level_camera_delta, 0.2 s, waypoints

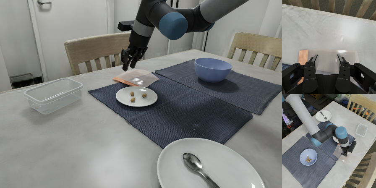R -34 269 763, -29 93 22, 61 0 79, 40. Camera 319, 2 46 89, 100 -5 0

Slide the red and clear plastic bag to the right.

R498523500501500501500
